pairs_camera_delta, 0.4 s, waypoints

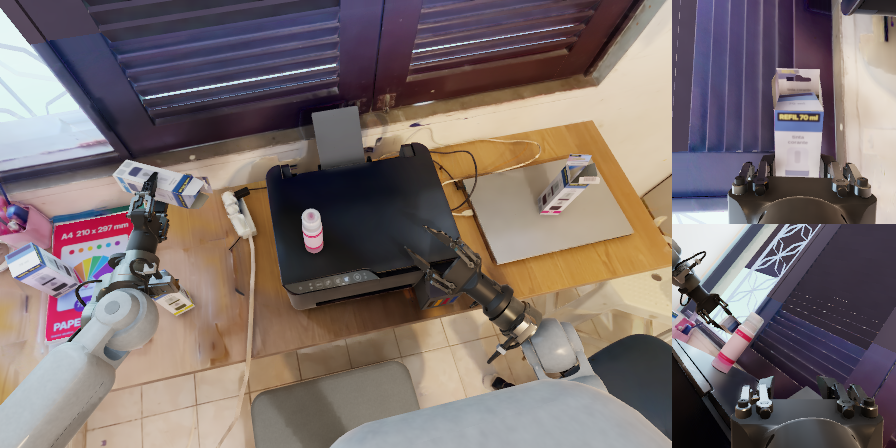R 154 30 795, -78 -61 9, 57 -77 -29, 53. L -350 -78 842, -2 -82 57, 4 57 82, 50. Camera 985, 0 -43 -90

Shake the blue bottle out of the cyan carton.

R: position x=-87 y=+12 z=-24 rotation rx=+11.5 ry=+2.2 rz=-11.0 grip=-1 | L: position x=+82 y=-26 z=-6 rotation rx=+6.2 ry=-20.9 rz=+24.5 grip=-4
